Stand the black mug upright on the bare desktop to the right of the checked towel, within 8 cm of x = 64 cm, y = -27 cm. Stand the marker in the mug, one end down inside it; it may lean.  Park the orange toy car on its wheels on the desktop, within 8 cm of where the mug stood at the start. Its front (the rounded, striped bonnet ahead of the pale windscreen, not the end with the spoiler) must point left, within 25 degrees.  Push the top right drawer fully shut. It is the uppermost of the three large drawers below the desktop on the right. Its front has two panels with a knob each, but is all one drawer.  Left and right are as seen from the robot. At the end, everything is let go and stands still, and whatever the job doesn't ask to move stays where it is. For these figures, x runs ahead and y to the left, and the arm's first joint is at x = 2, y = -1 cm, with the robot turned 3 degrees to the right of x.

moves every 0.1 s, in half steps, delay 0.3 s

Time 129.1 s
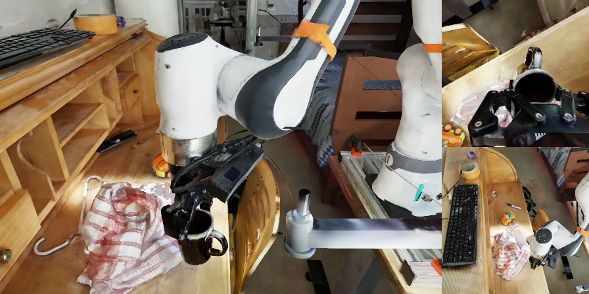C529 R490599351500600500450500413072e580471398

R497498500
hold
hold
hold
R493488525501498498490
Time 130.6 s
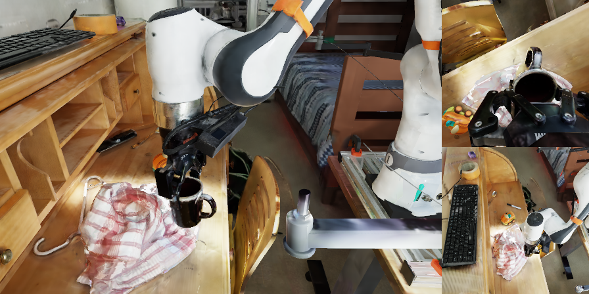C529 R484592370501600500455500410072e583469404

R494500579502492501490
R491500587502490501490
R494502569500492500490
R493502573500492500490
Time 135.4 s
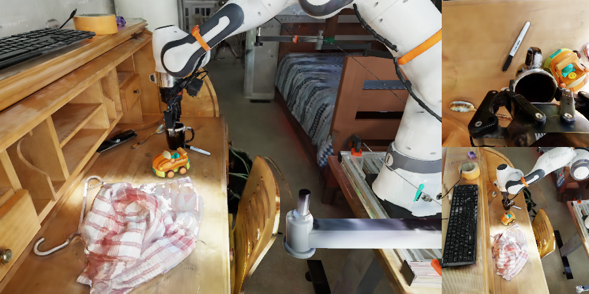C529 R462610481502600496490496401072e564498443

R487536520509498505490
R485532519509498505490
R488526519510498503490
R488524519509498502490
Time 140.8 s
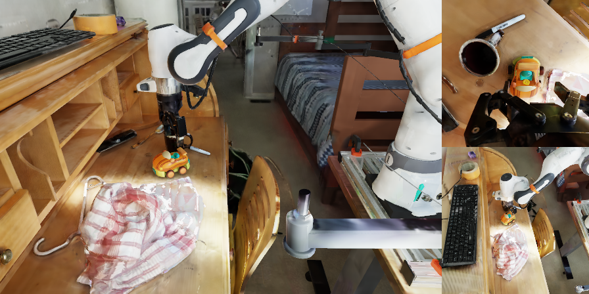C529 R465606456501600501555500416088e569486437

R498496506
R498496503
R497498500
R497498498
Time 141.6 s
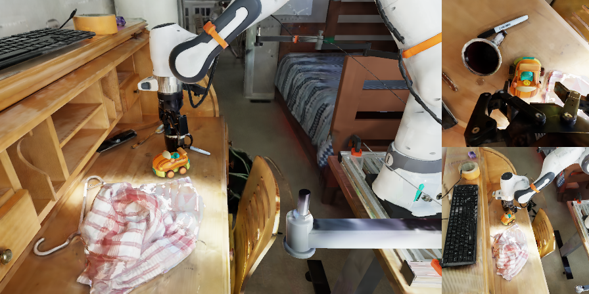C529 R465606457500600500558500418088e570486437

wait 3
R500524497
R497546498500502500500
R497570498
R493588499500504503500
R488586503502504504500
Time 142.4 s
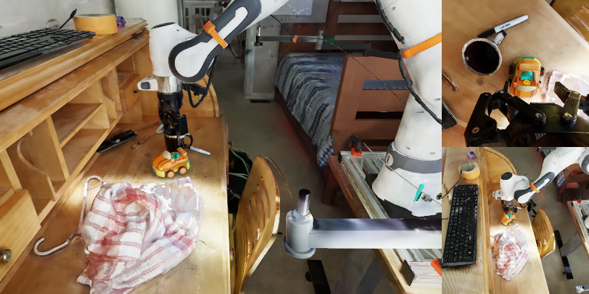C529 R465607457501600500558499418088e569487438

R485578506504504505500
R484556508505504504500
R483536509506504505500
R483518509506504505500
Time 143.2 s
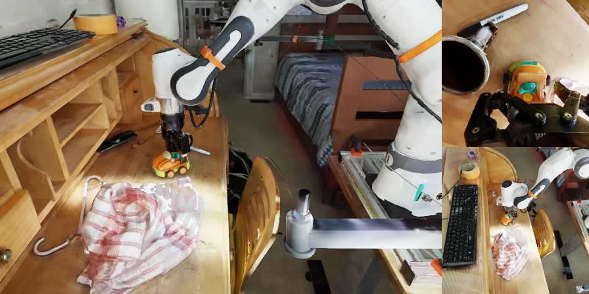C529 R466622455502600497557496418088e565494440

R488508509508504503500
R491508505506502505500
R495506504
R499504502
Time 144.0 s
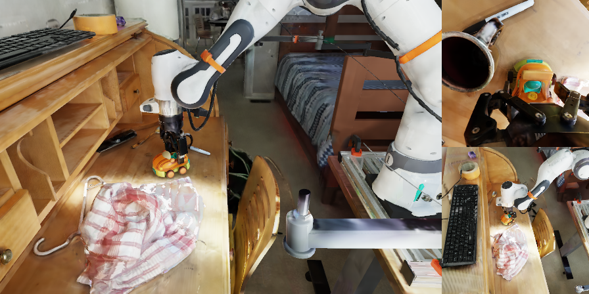C529 R464623457500600500556500417086e564495439

R505494496498500499460
R506494499500500500460
R506492499500500500460
R506492499
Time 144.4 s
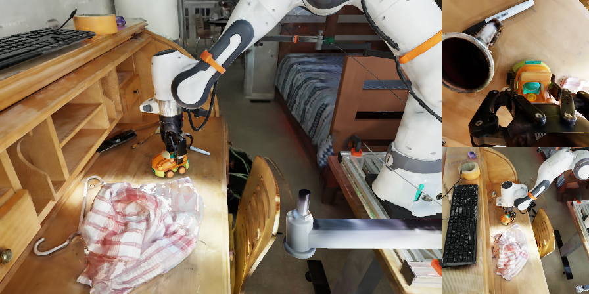C529 R464623457500600500556500417069e564495439

R506492499
R506492499
R506492499
R506476499
R506460499
R507432498
R508412496
R513426493
R519448489495500494490
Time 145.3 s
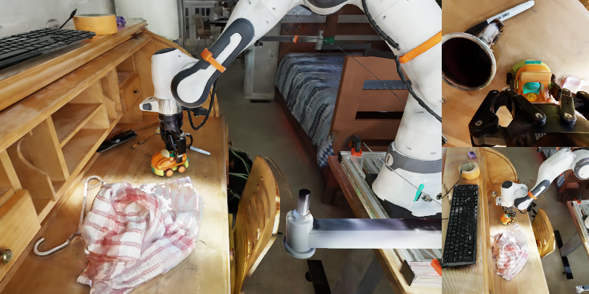C529 R463621457499600501556501417069e565494439

R520474488495500494490
R518490486492500494490
R517496485492500494490
R515496487492500494490
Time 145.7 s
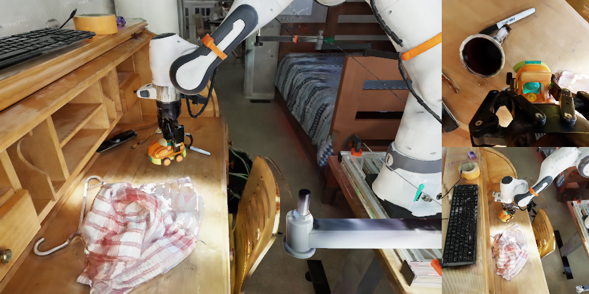C529 R462611458498600503556504417069e567490438

R510494490494500495490
R505492494
R501492498
R500494500
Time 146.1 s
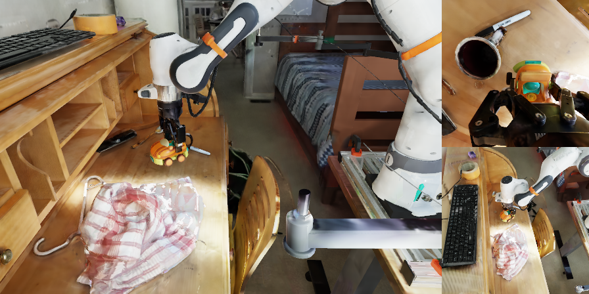C529 R464611457500600501556501417069e568489438

hold
hold
hold
hold
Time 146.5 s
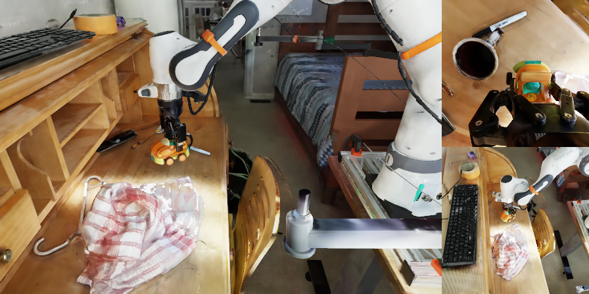C529 R465610456501600500555499417069e568489438

hold
hold
hold
hold
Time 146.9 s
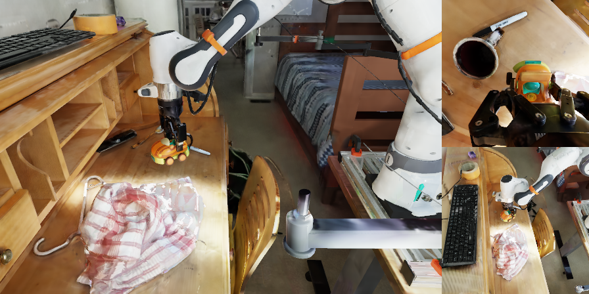C529 R465610456501600500556499417069e569488438

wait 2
R506484476502494501490
R516468454502486501490
R525458428502480501490
R536452414502478501490
R546450412503476500490
R542462434503482500490
R544470433503482500490
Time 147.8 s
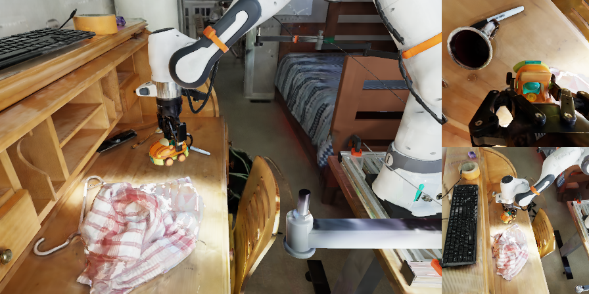C529 R465607450500600499561499421069e570486436

R545478429503482500490
R548482418502478501490
R539484434503484502490
R537486430502482504490
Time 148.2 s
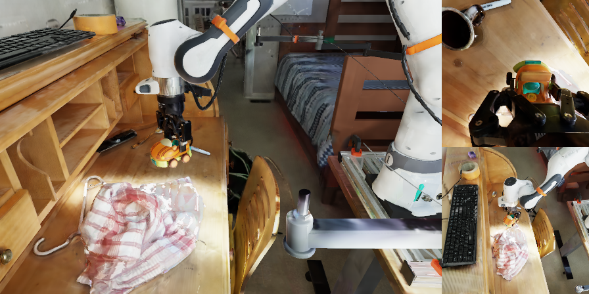C529 R469602439501600499569499428069e574480432

R535488426504482505490
R537492417501480506490
R530494432502484507490
R531494431502484507490
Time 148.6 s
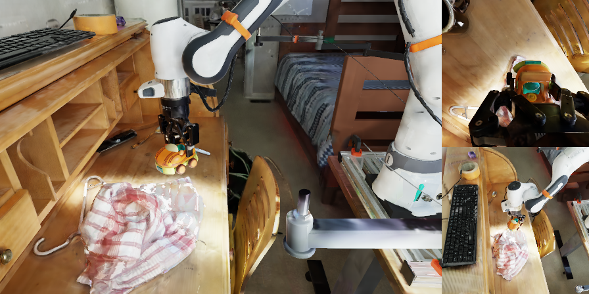C529 R474600428503600499575497434069e577476428

R531494428502482507490
R533496419502480507490
R526496434502484507490
R528496431502482507490
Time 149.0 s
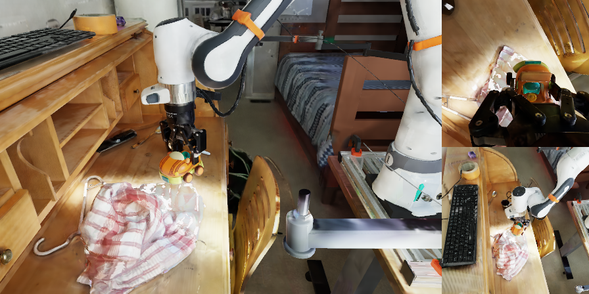C529 R479599416503600499581497442069e579473425

R528496428501482508490
R531496421501480508490
R525496436501484508490
R526494431502482507490
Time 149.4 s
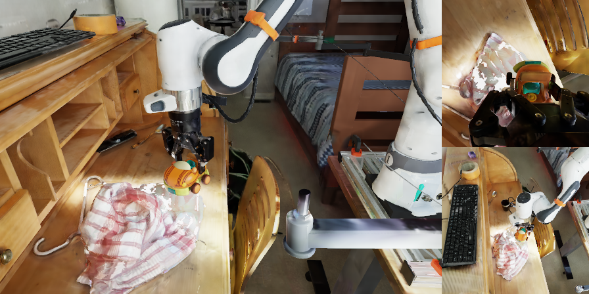C529 R483599405503600499586497449069e581471421

R525494428502482507490
R525494418502480507490
R519496434501484508490
R517496429501482508490
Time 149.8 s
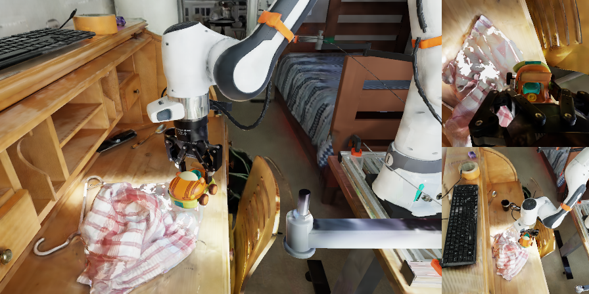C529 R487600394503600499590497457069e582469418

R515496428501482508490
R515496418501478508490
R510496435501482508490
R501498430501482508490
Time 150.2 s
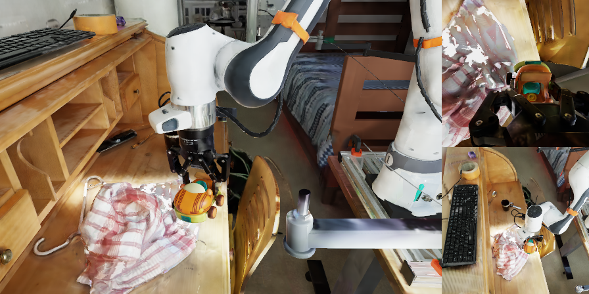C529 R491599382503600499594496465069e583468415

R494500427502480507490
R488502415502478507490
R485504428502482507490
R478518424501482506490
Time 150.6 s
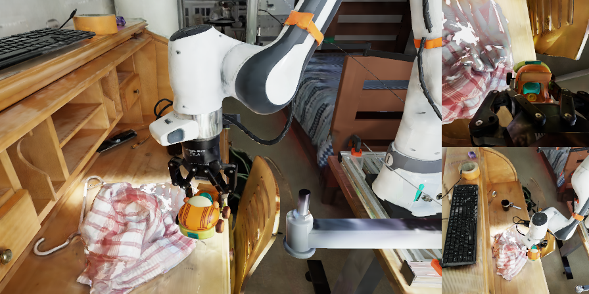C529 R494599371503600499596497474069e583468412

R473530424499482504490
R470542415500480503490
R471538429500486503490
R472552435500486503490
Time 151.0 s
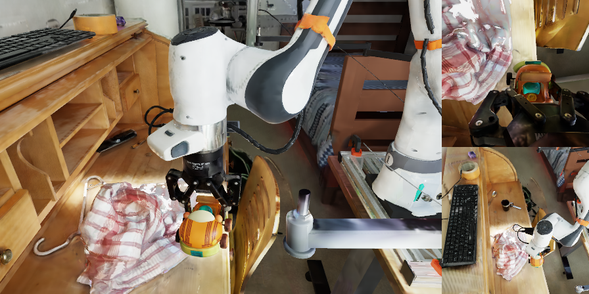C529 R494599360501600500599499485069e581470409

R471562442500488503490
R472568448502488504490
R473558456502492504490
R475556468
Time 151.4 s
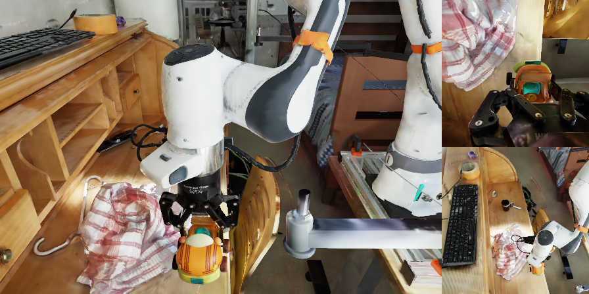C529 R493605349502600499600498496069e574475407

R476552476
R477548484501502506490
R478544486499504507490
R479540484499504507490
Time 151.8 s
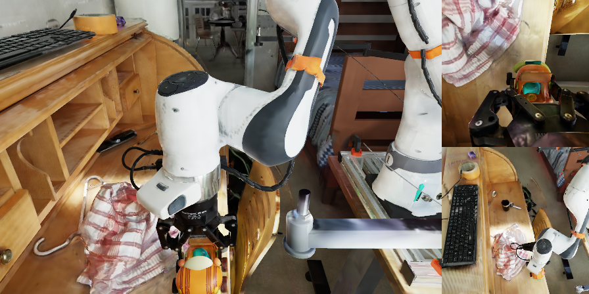C529 R492612345503600500600497502069e569480406

R479534484498504509490
R481532485498504509490
R481530485499504507490
R481530485499504507490
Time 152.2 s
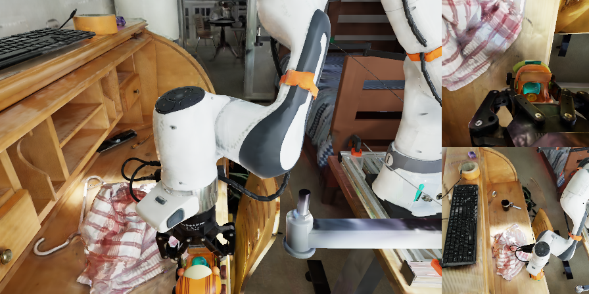C529 R492617345504600501600496502069e565484405

R482526484499504507490
R482520484498504509490
R483516486498504509490
R484512488500504510490
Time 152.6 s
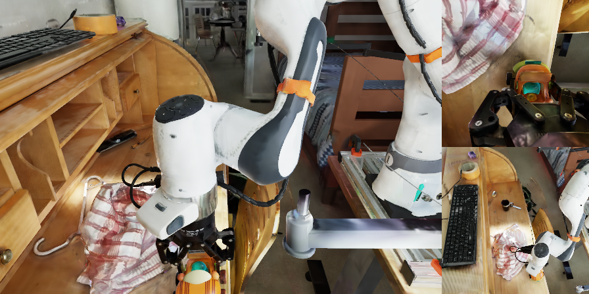C529 R491620344504600500600496502069e564485405

R483510489501504508490
R486510489501504508490
R489510489501504506490
R493508492
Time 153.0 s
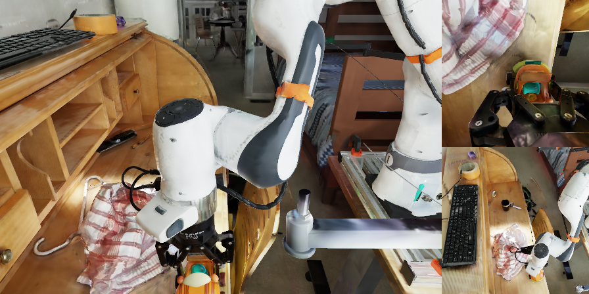C529 R491621344503600500600497502069e564486405

R495504496
R497502500
R498498503
hold
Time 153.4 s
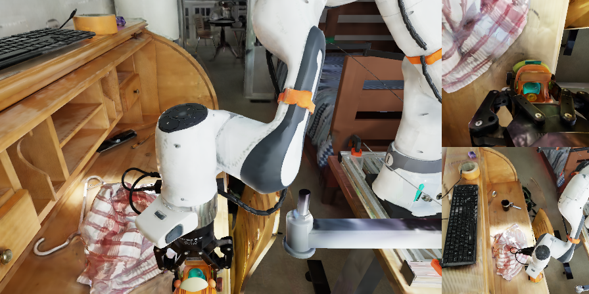C529 R490622342500600501600500500069e563487403

hold
hold
hold
R502500501498500499519
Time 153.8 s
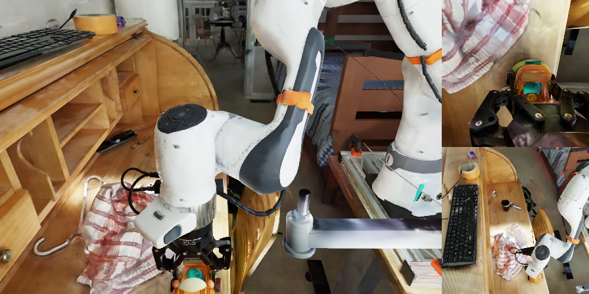C529 R489622342500600500600500500069e563487403

R502500501498500499519
R502500501498500499519
R502500501498500499513
hold
hold
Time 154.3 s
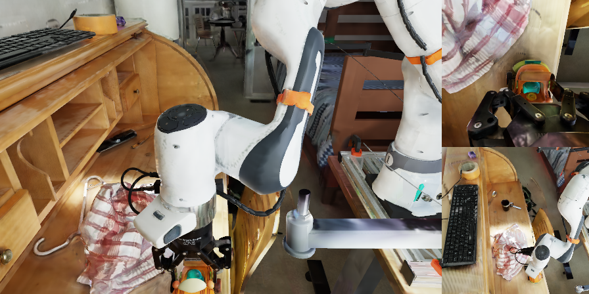C529 R489622342500600500600500500079e563487403

R504500498
R505500496
R505500496
R505500496
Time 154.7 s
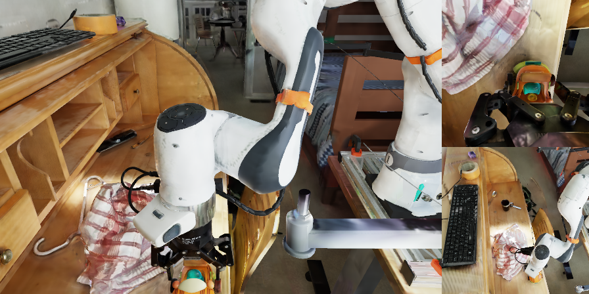C529 R489622343500600500600500499088e563487404

R504500498
R504502501
R504470501
R504438501
R503408522502494501500
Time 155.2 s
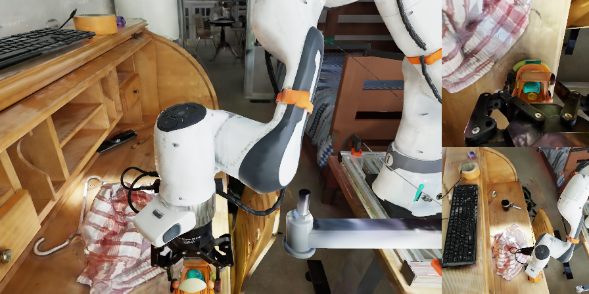C529 R489622342500600500600500499088e563487404

R505386552509490502500
R509410586513486503500
R514444605515482504500
R520476614516480502500
